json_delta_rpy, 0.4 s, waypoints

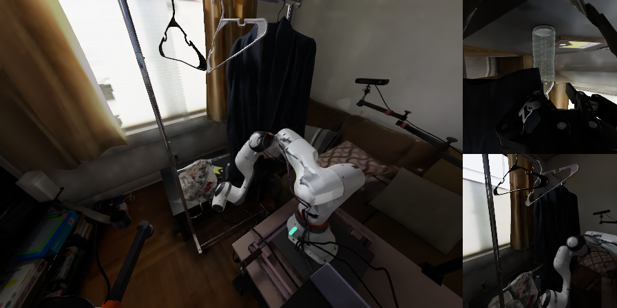R 630 40 145, 74 -63 -24, 65 76 1, 47. Camera -107 489 1069, 65 -44 -62, -56 -83 0

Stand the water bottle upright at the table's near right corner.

{"arm": {"position": {"x": 31.3, "y": -14.5, "z": -7.9}, "rotation": {"roll": -3.4, "pitch": -2.9, "yaw": 2.4}, "grip": 0.69}}
